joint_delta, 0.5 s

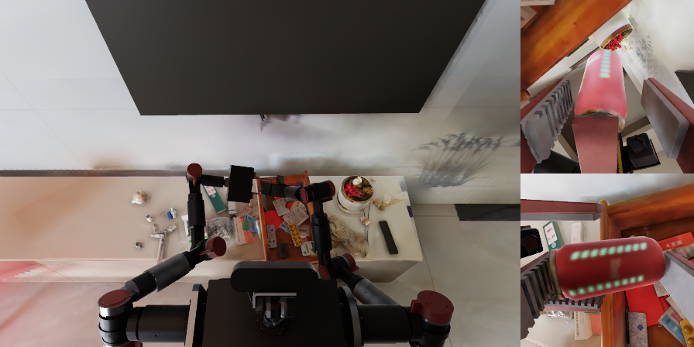R joints 145 -119 -93 -78 -7 97 20, 513 -13 231, 55 33 -77, 8 -93 -35, 63. L joints -136 -122 64 -68 -34 100 -67, 520 6 233, 3 -96 -27, 83 -12 54, 47. Camera -102 19 1236, 57 1 -82, 0 -100 -1

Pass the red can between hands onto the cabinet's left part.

R505510487503512502509489 L503493510518504477504501
